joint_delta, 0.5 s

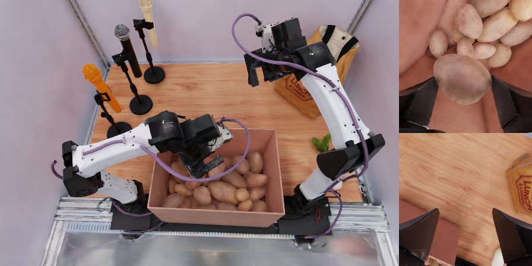R joints 24 93 112 -66 -1 1, 356 -147 322, 62 28 -73, 41 -91 0, 91. L joints -72 77 84 -77 -4 -12, 85 73 227, 18 -29 -94, -86 -52 0, 85. Camera -200 15 947, 48 6 -88, 3 -100 -5

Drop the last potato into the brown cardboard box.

R500500500500500500501 L500500500502500500507
